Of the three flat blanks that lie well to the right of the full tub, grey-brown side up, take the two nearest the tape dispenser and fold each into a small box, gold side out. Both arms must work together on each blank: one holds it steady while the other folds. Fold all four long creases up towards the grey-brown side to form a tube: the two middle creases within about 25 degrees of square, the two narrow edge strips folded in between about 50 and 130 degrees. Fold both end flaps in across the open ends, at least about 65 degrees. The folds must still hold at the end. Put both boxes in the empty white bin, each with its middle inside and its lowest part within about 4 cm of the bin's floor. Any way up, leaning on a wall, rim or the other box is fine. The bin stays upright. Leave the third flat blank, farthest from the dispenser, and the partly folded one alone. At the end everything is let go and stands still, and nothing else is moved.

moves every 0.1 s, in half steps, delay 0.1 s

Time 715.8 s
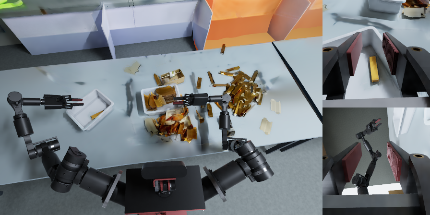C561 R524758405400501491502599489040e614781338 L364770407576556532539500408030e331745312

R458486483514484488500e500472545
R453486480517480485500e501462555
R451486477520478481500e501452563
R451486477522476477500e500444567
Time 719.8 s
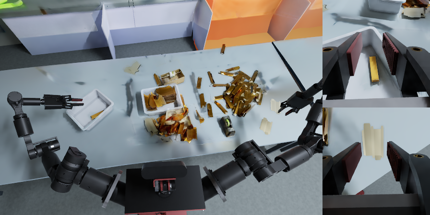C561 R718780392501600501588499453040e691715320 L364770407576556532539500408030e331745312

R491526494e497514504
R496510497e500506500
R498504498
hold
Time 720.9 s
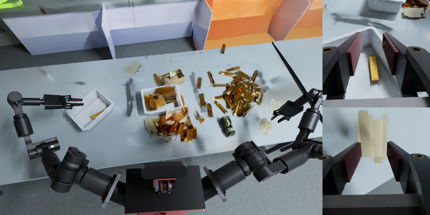C561 R718809385500600500589500455040e690729312 L364770407576556532539500408030e331745312

R496610444e490554439
R497546471e494522475
R499510492
hold
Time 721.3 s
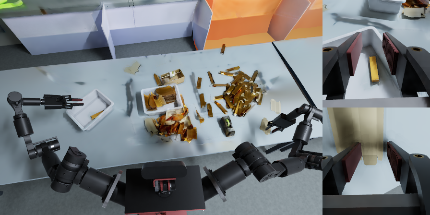C561 R717823378498600500589502454040e689738304 L364770407576556532539500408030e331745312

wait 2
R500502502
R502504502
R502504502500502502500
R502504502
R501504504
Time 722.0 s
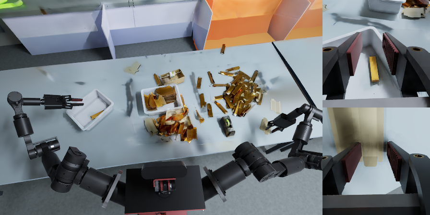C561 R717823378497600500589503454040e688738304 L364770407576556532539500408030e331745312

R502504502
R502504502
R500504502
hold
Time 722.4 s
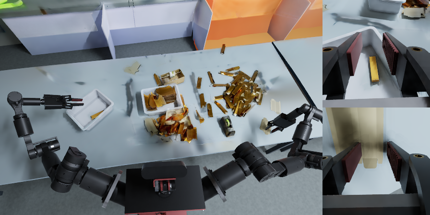C561 R717824379497600500589503454040e688739305 L364770407576556532539500408030e331745312

R500504502
R500506500
R500506500
R500504500
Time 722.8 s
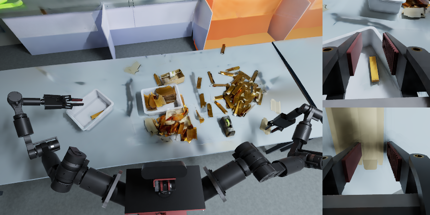C561 R717824379498600500589502454040e688739305 L364770407576556532539500408030e331745312

R500504500
R500506500
R500506500
hold
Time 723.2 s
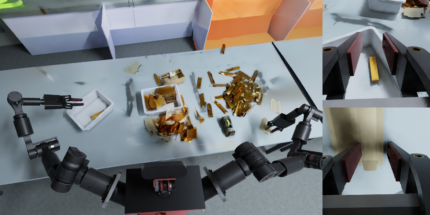C561 R718825379498600500589502454040e688739305 L364770407576556532539500408030e331745312

R500504500
R500504502
R500506500
R500506500
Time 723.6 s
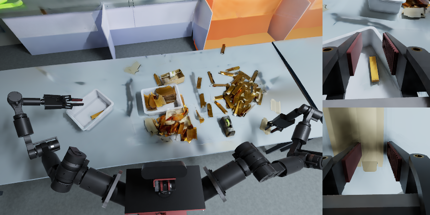C561 R718826379498600500589502454040e688739305 L364770407576556532539500408030e331745312

R500500500
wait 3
R500498500500500498493
R500498500498500498493
R498500500498500498488
R500498500500500498494
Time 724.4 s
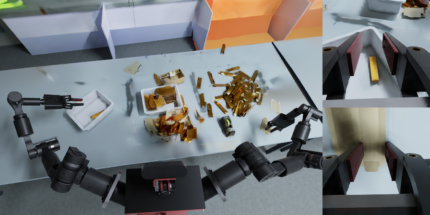C561 R718826379499600500589501454032e688739305 L364770407576556532539500408030e331745312

R500498500500500500495
hold
hold
hold
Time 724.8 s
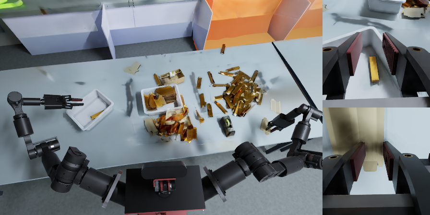C561 R718826379499600500589501454028e688739305 L364770407576556532539500408030e331745312

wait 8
R500500502
R498498502499500496500
R498498502499500496495
R498500500499498496495
R498500500494500489500
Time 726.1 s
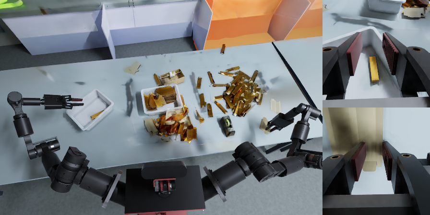C561 R718825380502600500589498454023e688740306 L364770407576556532539500408030e331745312

R498500500489500482500
R498498502489498480500
R497496504489498480500
R498498502489498482500
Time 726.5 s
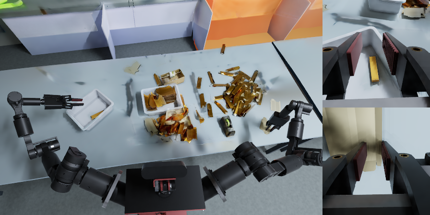C561 R717825380516598492587482454023e687740309 L364770407576556532539500408030e331745312

R497498504491498482500
R498498502494498489500
R498498502494498489495
R498498502493500484495
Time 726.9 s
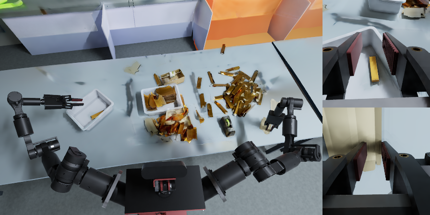C561 R717824380526596487585471456021e686742312 L364770407576556532539500408030e331745312

R497500504494500489500
hold
hold
hold
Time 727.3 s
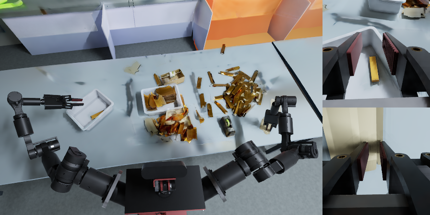C561 R717824380531594484583465457017e685742315 L364770407576556532539500408030e331745312

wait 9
R502500498503500505507
R504500499505500509507
R505502497505500509506
R502502498505500507500
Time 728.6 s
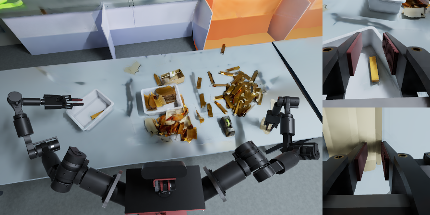C561 R717824380526596487585471456022e686742313 L364770407576556532539500408030e331745312

R502500498503500507500
R504502499505500509506
R505502497506502511506
R503502496506502511505
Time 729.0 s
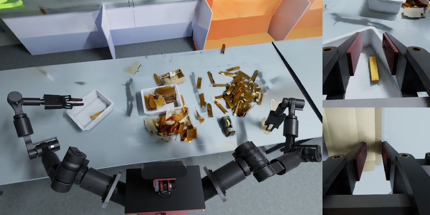C561 R718824380519598490587479455026e687740310 L364770407576556532539500408030e331745312

R502502498506500511500
R502502498503500509500
R502504498506502511500
R502504498509500516500
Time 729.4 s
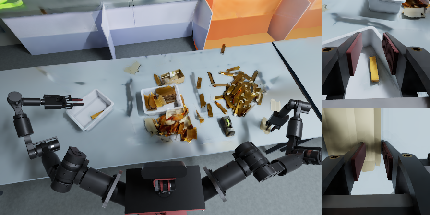C561 R718825380512599493588486454026e688740308 L364770407576556532539500408030e331745312

R500502498506500511500
R500502498505502509500
R500504498506500511500
R500504498503500509500
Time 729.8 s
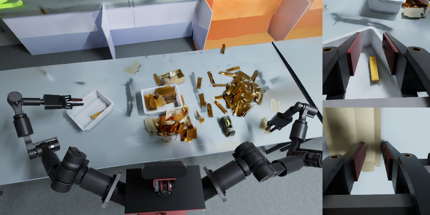C561 R718825380503600499589497454027e688739306 L364770407576556532539500408030e331745312

hold
R502500500
hold
R500500500
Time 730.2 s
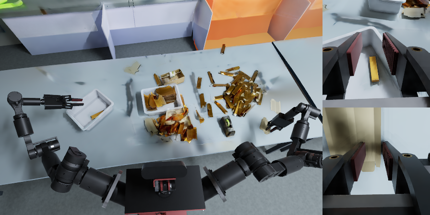C561 R718826380502600499589498454027e688739306 L364770407576556532539500408030e331745312

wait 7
R500500500500500500495
R498500502
R498500502500500498494
R498500502
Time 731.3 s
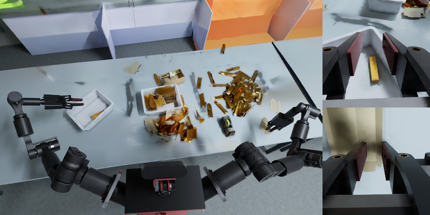C561 R718825380502600498589497454022e688739306 L364770407576556532539500408030e331745312

hold
hold
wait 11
R498500502498500498500
R498498502495500493500
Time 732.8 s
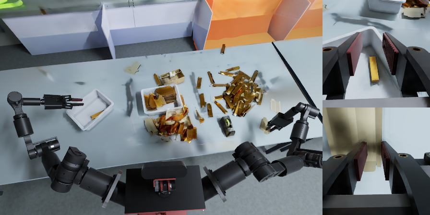C561 R718825380504600497589495454022e688740307 L364770407576556532539500408030e331745312

R498498500494500489500
R498498502494500487500
R500498502494498487500
R498498502492498486495
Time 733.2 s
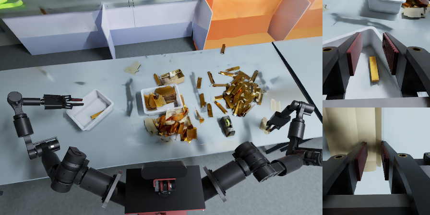C561 R717825380513599493588485454020e687740309 L364770407576556532539500408030e331745312

R498498502492498486500
R497498504492498486500
R498498502492500486500
R497498504492500486500
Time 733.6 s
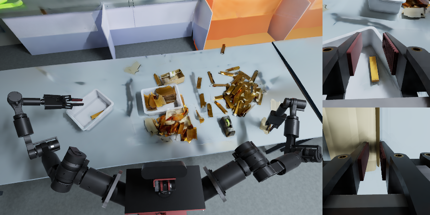C561 R717825380522597488586475455016e687741312 L364770407576556532539500408030e331745312

R497498504494498487500
R497500504497498491500
hold
hold
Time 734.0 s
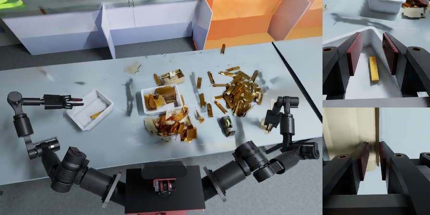C561 R717824380528595485584468456016e686742314 L364770407576556532539500408030e331745312

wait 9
R500498498503500507500
R502494498506500513500
R505498497510500522493
R507500497516502527493
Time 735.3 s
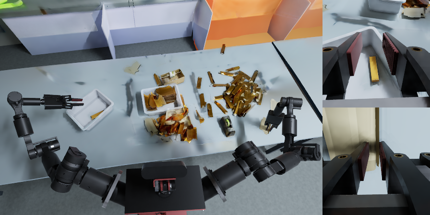C561 R717824380519598489587478456013e687740311 L364770407576556532539500408030e331745312

R507502495514504527493
R507504493512502524500
R505504497509502516495
R505504497505502509500
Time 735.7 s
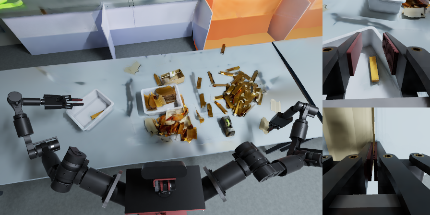C561 R718825379502600498589498454002e688739307 L364770407576556532539500408030e331745312

hold
hold
R500490502
R500484502
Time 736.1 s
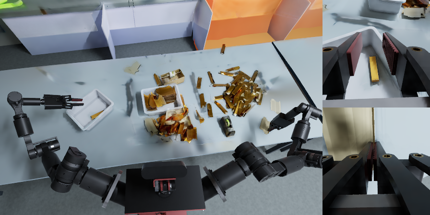C561 R718825379500600499589499454002e689737306 L364770407576556532539500408030e331745312

R502462500
R502442500
R502416500
R502398500
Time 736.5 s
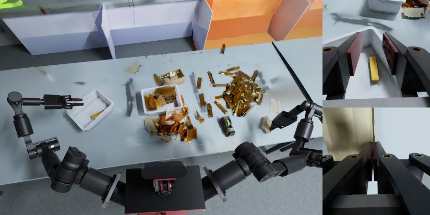C561 R718814379500600499589499454002e690733306 L364770407576556532539500408030e331745312

R502392502
R502392500
R502400502
R502410502
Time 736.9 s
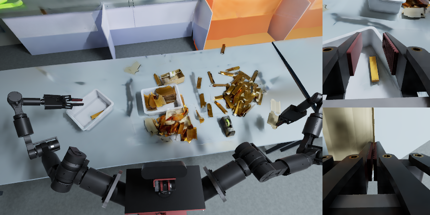C561 R718790379500600499589499454002e693722308 L364770407576556532539500408030e331745312

R502434502
R502456502
R500478500
R500494500
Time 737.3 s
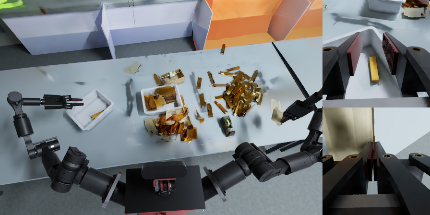C561 R718782380501600499589499454002e693717309 L364770407576556532539500408030e331745312

hold
hold
R502492502502500498499e500498500
R508476510503504496499e502488502
R517454517503510492499e502472511
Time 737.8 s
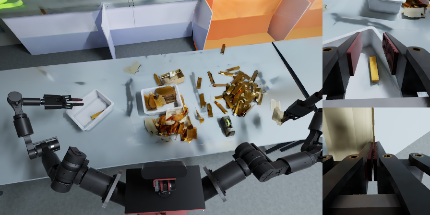C561 R719780380502600500588498453002e693715310 L364770407576556532539500408030e331745312

R524430525506514487499e502458514
R526406535509516483499e499444518
R525384545509518481499e495432528
R519364554512520478499e490422535
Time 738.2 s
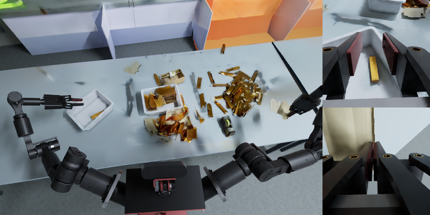C561 R724762387513599504581492441002e693705313 L364770407576556532539500408030e331745312

R505348564517520474499e483414538
R487338575519520475499e474408544
R467332584521520475499e464404555
R441330591524520478499e453406561
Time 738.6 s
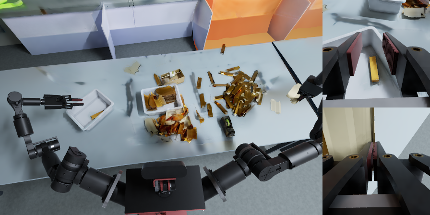C561 R722729402532594514567488426002e687687323 L364770407576556532539500408030e331745312

R411334600526518478499e439408569
R380346607528514481499e426414576
R349362610529510485499e413422580
R319386608528508489499e398434586
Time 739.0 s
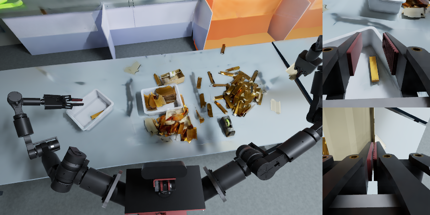C561 R699697423546584528554498416002e672670338 L364770407576556532539500408030e331745312

R291412605526504492499e385448589
R268444597525500498499e375464590
R247476586522498504499e365482586
R236510569517498507499e358500583
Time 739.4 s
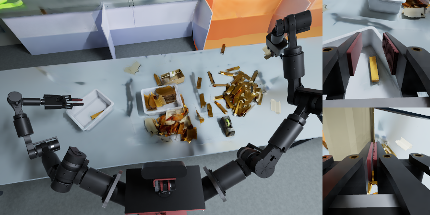C561 R645684445548576543550517415001e644663357 L364770407576556532539500408030e331745312

R229540550514496513499e355518574
R228568525509496518499e356536566
R234592502502496523499e356550556
R244612479497498526499e360564545
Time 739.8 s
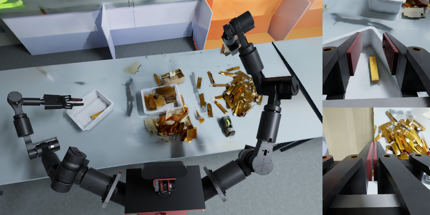C561 R597695450538579549546530416001e619668368 L364770407576556532539500408030e331745312

R256624455491500527499e365574531
R272632434485502526499e369580520
R293634417483506527499e379586507
R312630402479508527499e391588497
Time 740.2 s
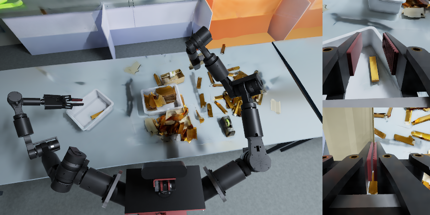C561 R550722438522588541535532412001e592683373 L364770407576556532539500408030e331745312

R333624389475508524499e399584486
R352616383474510522499e408582480
R372602382472512519499e419576474
R390588385473512518499e430568469
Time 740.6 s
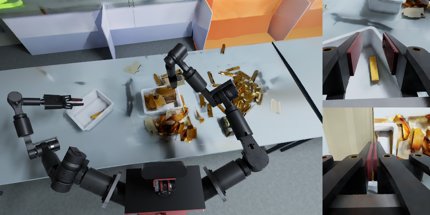C561 R519745415509597524520521404001e573700370 L364770407576556532539500408030e331745312

R408576390473512514499e440562469
R426562402476512510499e449552469
R442548415480510509499e460544473
R456536429483508507499e470534476
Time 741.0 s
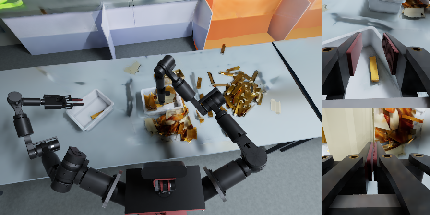C561 R503758394502600506509506401001e562710364 L364770407576556532539500408030e331745312

R468526450487506504499e479522482
R483514471493504503499e488512490
R494506489e495506495
R498502498
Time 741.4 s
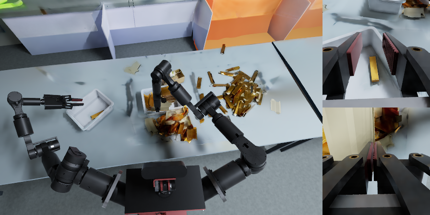C561 R498762387500600501506501400001e559715362 L364770407576556532539500408030e331745312

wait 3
L504502503e502502500
L519508505495496495500e508510503
L541518509488494490500e515522505
L561526513484494487500e523530510
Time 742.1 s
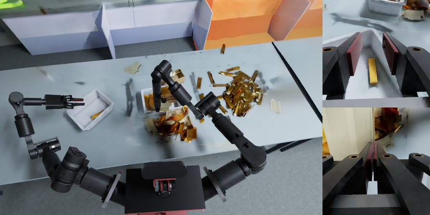C561 R498762388500600501505501400001e559715362 L370772409578554532542492410030e333749313

L581530514479492482500e530538511
L601530516476492477500e538546513
L619532515472492475500e546552514
L636530512468492472500e554556514
